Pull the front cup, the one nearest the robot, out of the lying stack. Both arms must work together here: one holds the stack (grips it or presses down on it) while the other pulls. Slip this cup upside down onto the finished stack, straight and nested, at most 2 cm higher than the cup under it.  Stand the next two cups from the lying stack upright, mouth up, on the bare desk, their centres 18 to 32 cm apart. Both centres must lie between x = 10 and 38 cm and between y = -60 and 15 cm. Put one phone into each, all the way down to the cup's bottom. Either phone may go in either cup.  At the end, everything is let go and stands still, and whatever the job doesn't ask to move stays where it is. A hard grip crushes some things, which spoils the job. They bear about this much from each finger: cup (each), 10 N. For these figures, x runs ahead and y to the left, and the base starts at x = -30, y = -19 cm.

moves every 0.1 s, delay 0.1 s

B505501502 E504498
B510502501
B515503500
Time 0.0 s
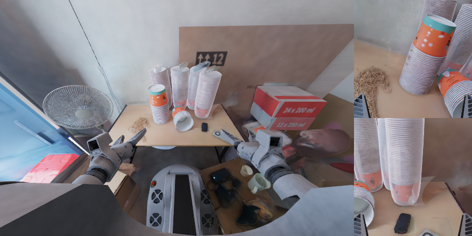C542 R571598335502534594600501497119e547559172 L441600334502536593595469509119e454557171 E500542

B519504500
B521504500
B521505500
B521505500
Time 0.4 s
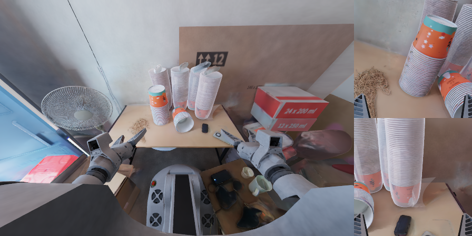C542 R570598336503534594600501497119e545559173 L441601336503536593595469509119e453558172 E500542

B521505500
B522505500
B522505500
B522506500
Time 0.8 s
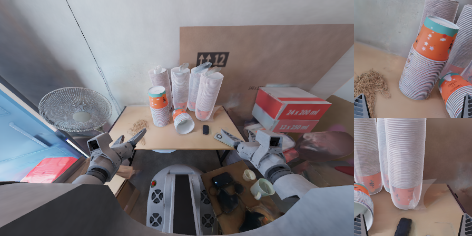C542 R575599336503534594600501497119e550560173 L445602337503536593595469509119e457558173 E500542

B522506500
B522506500
B522506500
B522505500
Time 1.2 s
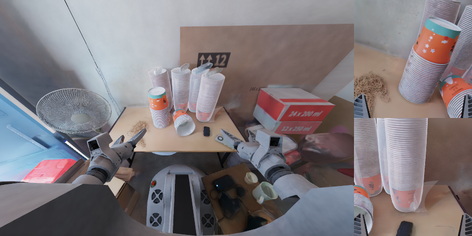C543 R573598334502534594600501497119e549559170 L443600333502536593595469509119e456557169 E500542

B522505500
B522505500
B522505500
B521505500
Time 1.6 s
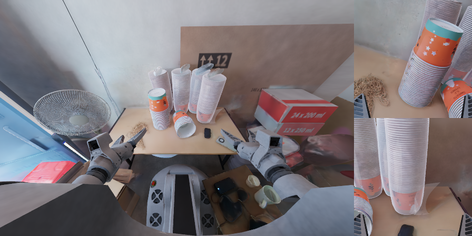C542 R569604336503534594600501497119e544565173 L440607336503536593595469509119e452563172 E500542

B521506500
B521506500
B522506500
B522506500
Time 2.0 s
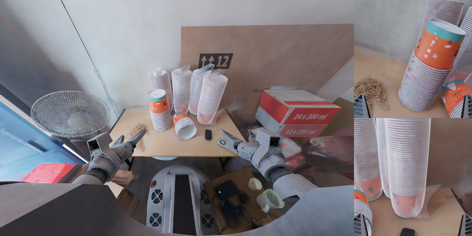C542 R572597342502534594600501497119e548559179 L442600341503536593595469509119e455557178 E500542

B522505500
B522505500
B522505500
B522505500
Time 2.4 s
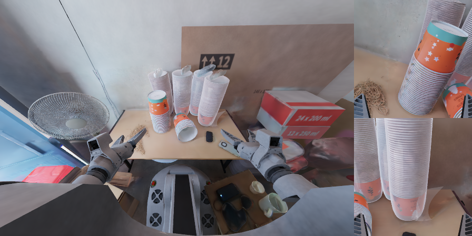C542 R569597336502534594600501497119e545558173 L440600335502536593595469509119e453557172 E500542

B522506500
B517505500
B512504500
B507503500
